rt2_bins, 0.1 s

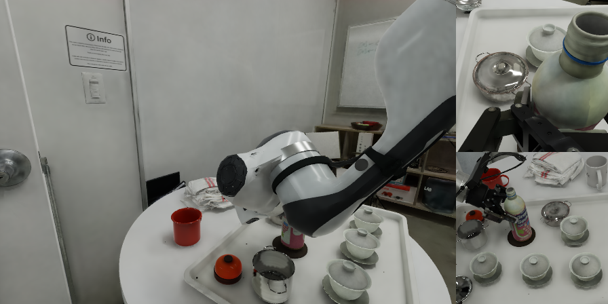R 629 54 122, -3 -85 -53, -100 1 3, 67. Camera 425 611 435, 61 -75 -26, -77 -64 2

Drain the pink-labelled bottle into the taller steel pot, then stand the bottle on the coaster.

0 128 128 129 127 129 128 173
